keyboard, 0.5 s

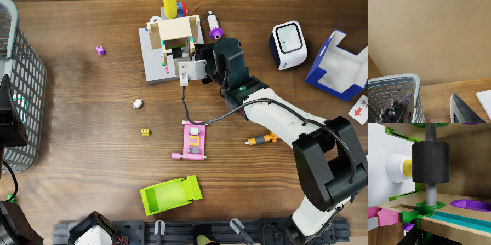R 36 752 436, -43 48 76, -9 -86 50, 14. L -287 422 189, -10 11 99, 97 23 7, 33. Camera 903, 0 96 29, 100 0 0

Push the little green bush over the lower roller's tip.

R> x14 L> a43 f10 s21 k7 q9 j4 x1
